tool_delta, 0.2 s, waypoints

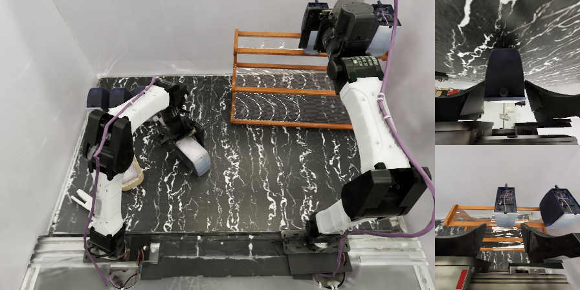R 278 446 623, 9 17 98, 100 -1 -9, 86. L -116 774 439, 18 96 -23, 74 2 67, 90. Camera 849, -2 86 51, 100 2 0

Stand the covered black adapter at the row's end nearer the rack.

R496500501500499500499 L500500499500501500496
